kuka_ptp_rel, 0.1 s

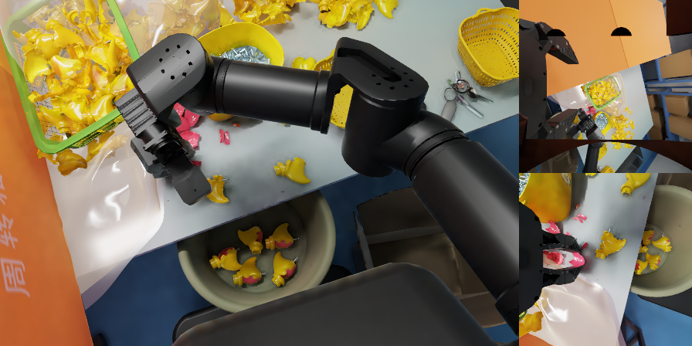R joints -69 -1 82 -59 38 -47 80, 436 98 18, 14 0 -99, -30 95 -4, 37. L joints -26 138 13 -96 140 79 -3, 369 343 531, 54 -12 -83, -27 -96 -3, 108. Camera 139 7 753, 29 -9 -95, -30 -95 0

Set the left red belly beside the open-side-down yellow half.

R: PTP_REL {A1 -0.22, A2 -0.62, A3 -0.59, A4 -1.67, A5 -1.33, A6 0.50, A7 1.90}
R: GRIP(0.0)
